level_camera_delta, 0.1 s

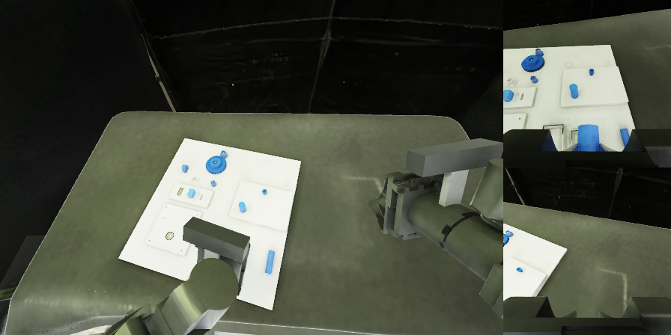R 222 384 141, -11 62 78, 99 -1 15, 30. L -62 467 73, 27 61 75, 94 -1 -34, 27. Camera 543, -5 86 52, 100 5 0

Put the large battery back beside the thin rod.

R500500500500500500499 L524505496502495499473
